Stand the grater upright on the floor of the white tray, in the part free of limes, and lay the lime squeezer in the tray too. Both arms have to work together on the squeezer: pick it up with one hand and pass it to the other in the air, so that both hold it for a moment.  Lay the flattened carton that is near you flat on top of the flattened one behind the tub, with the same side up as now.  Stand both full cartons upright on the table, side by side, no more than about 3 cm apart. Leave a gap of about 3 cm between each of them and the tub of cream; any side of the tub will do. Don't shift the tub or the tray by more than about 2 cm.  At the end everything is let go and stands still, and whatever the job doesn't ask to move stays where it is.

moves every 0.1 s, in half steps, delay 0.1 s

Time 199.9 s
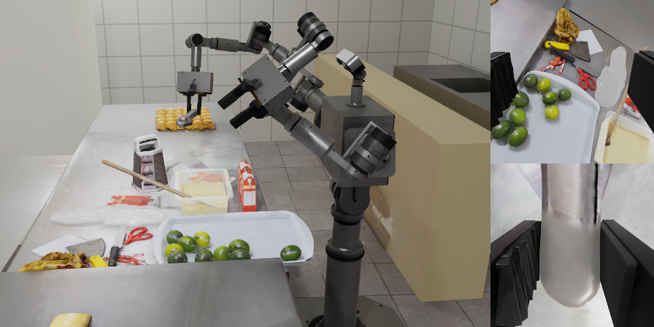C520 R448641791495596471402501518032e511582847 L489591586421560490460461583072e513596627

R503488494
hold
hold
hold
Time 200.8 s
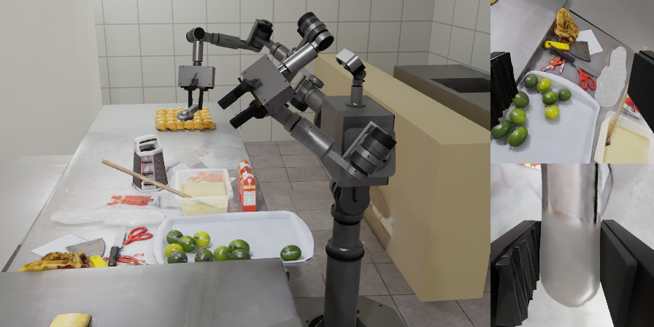C520 R447638784494595470402501520032e509581842 L489591586421560490460461583072e513596627

R490486388496510498490e461502441
R495486367494512497490e454508428
R505490352490512493490e453516421
R517492338486512488490e453524415
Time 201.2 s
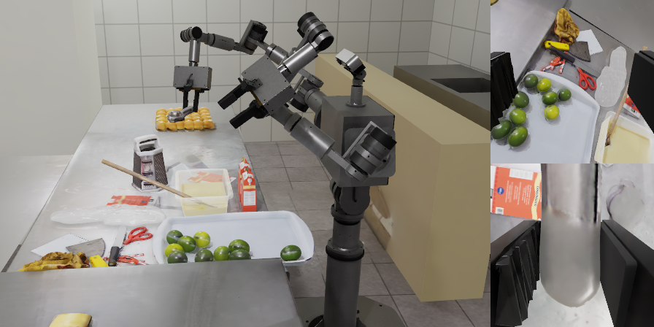C520 R446634752494593464405506531032e499584826 L489591586421560490460461583072e513596627

R529498332485514484490e454532411
R541500331481516480490e460538411
R551500336479516475490e464546413
R558502349481516471490e470550413
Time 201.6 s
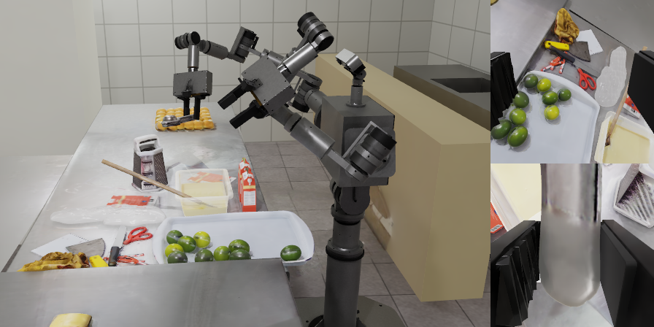C520 R453634720501588453411522540032e492591809 L489591586421560490460461583072e513596627

R560500363481516468490e477550420
R560498383484514468490e484550427
R552498404487514469490e489546439
R543496423488512473490e493538452
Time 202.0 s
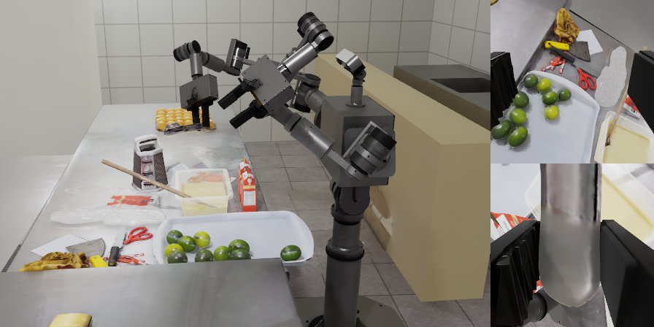C520 R466633693514580441426548547032e488600794 L489591586421560490460461583072e513596627

R534498446492508480490e497530465
R519498471496504487490e499516479
R506500489e500506492
hold
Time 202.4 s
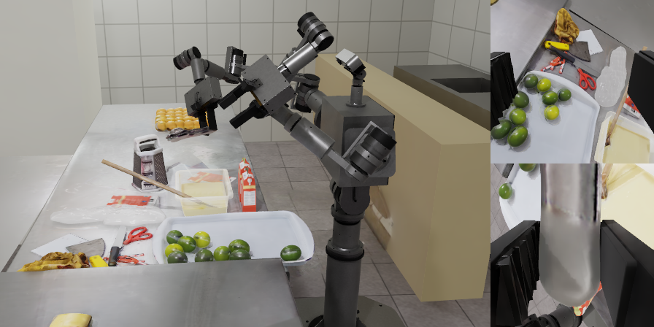C520 R470633685520576438433557548032e487605788 L489591586421560490460461583072e513596627

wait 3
L497500500497502500500e500502500
L492496500491504503500e497506500
L484492498484508504500e494514497
L477490499474514505500e493520496
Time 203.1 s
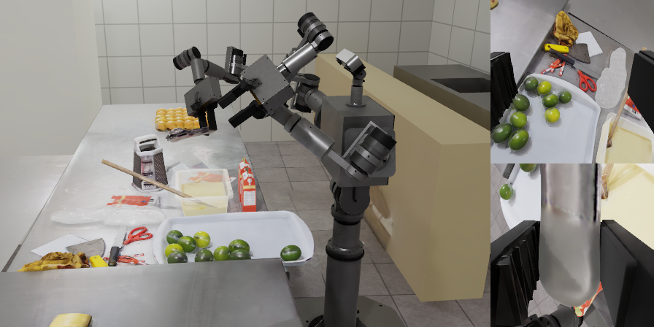C520 R470633685520576438433557548032e487605788 L488590586419558489464465586072e512597626

L470488503467516506500e492526497
L463484507460520505500e490530495
L457482513455526504500e489534494
L454482521449528507500e487540493
